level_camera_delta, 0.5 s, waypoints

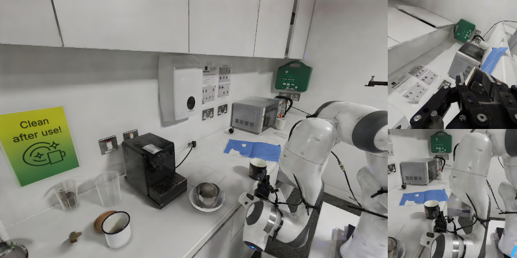R 355 513 711, 43 -26 86, 49 87 2, 35. Camera 602, 0 36 93, 100 0 0

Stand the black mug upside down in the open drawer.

R502511505496497419501
